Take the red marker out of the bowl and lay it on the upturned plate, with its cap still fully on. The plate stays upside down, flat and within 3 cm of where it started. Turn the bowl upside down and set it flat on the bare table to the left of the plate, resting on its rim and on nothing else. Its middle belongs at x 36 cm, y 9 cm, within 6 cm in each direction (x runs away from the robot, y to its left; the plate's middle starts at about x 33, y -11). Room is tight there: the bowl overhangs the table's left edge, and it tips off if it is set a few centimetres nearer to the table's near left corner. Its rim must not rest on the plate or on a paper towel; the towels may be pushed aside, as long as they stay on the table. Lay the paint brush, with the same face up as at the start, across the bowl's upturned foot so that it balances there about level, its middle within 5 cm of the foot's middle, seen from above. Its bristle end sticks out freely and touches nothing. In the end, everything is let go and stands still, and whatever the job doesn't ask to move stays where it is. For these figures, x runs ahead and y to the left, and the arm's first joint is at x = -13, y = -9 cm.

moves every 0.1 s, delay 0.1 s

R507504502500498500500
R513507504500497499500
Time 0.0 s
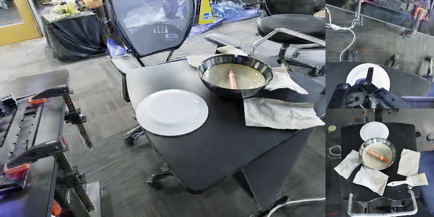C539 R456513350484599496447495585088e361408311

R529515509501493499495
R543522514501489498495
R559530518501485498492
R571535521501483499500
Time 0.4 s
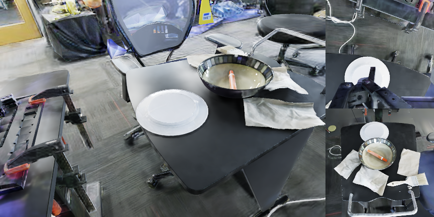C539 R462517353488599497442495581083e367406314

R578540522501481499492
R583542523500480499500
R584543523500480499492
R585543523500480499495
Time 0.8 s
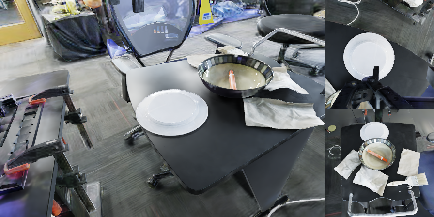C539 R481527360491600498429495570074e390403323

R585543524500479498492
R585542525501480498495
R584542526502480498492
R584542527502480498495
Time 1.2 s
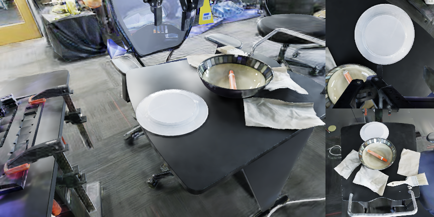C539 R503539366494600497416497554064e414408333

R584542527503480498493
R585542527503481497500
R580539525504483497493
R575537525504484498500
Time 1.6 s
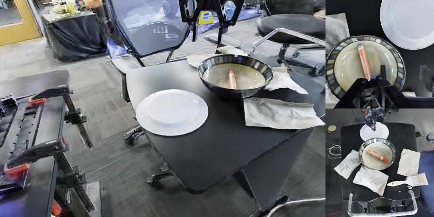C539 R524551372498600496407499536055e433419342

R560529521504487499500
R548521518503490499500
R531511513503494500500
R519503509502497500500
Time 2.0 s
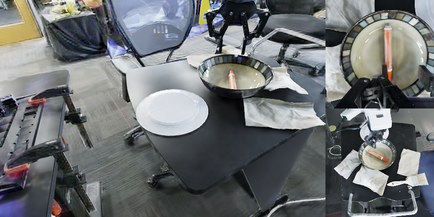C539 R540560377500600498403501525051e445430345

R511498506
R506496504
R504496503
R502497502
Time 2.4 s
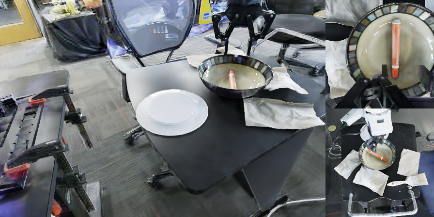C539 R543561379501600498403501523051e447433346

R502498502
R502499501
hold
hold
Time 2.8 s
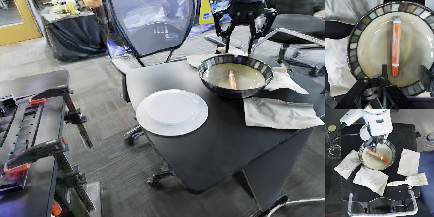C539 R544560379500600499403500523051e447433346

hold
hold
hold
hold
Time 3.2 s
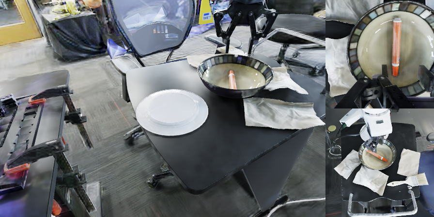C539 R544561379500600500403500523051e448434346

hold
R499507499
R499514499
R499531498500499500493
R500545497501499500493
R502549498501499499493
R503547498
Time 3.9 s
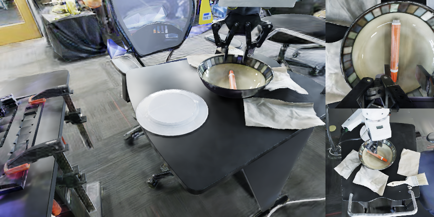C539 R542568378498600499402498522044e450437346

R505535500
R506523501
R506514502
R506510502
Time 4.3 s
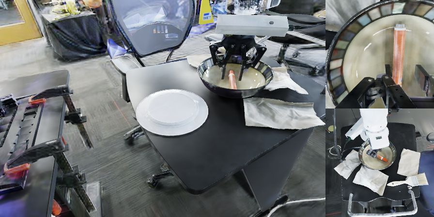C539 R542579377497600499402498522042e454442347

R505510502
R505511502
R504509501
R504506501
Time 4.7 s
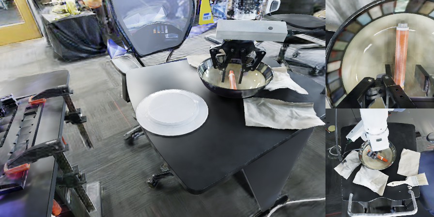C539 R542582378498600499402498522042e455444348

R504504501
R505502501
R505501502501499498460
R503501501501499498460
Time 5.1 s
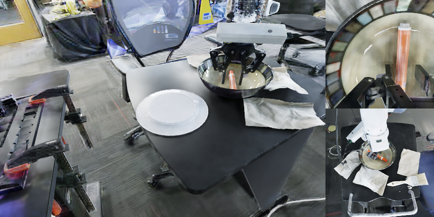C539 R542583378498600500402498522040e455445348

R502501501500499499462
R500501500500500499472
R499500500500500500481
R499500500500500500485
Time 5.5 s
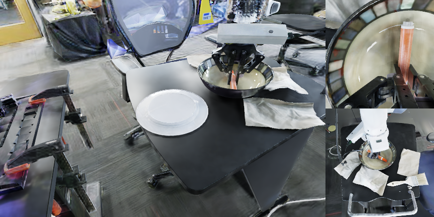C539 R543583378500600500402499521016e455445347

R499500499500500500485
R499500499500500500485
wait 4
R499495499
R499490499
R499480499
R498470499
R498466499
R495466499
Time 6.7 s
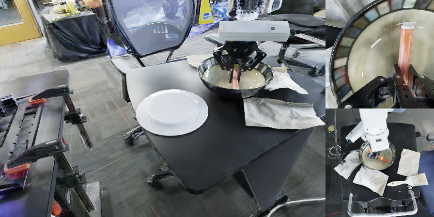C539 R544582378501600501402500521016e455445347

R491475498
R490483497
R489489497
R490492496
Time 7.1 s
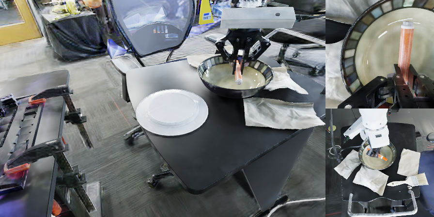C539 R546575379502600501402501521016e453441347

R490492497
R491491497
R493491498
R495493498
